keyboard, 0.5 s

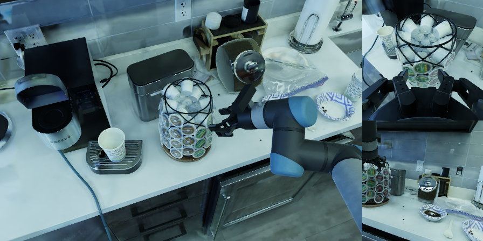R 114 750 542, -63 67 39, 53 0 85, 64. Camera 982, 0 81 58, 100 0 0

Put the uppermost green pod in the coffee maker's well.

> a4 f9 w3 q2
